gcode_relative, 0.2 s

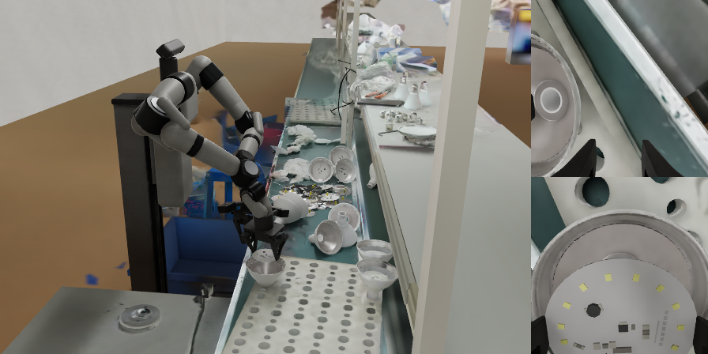R 344 -375 140, 5 10 -99, 89 -45 0, 76. L 279 -301 139, -3 -47 -88, -75 60 -29, 24. Camera 482 -1755 879, -9 93 -34, 100 10 0

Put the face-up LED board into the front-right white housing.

T1 G91 G1 X0.9 Y-0.7 Z-7.1 A0.6 B0.4 C-0.2 S71.0
T2 G91 G1 X0.0 Y0.0 Z0.0 A0.0 B0.0 C0.0 S25.3
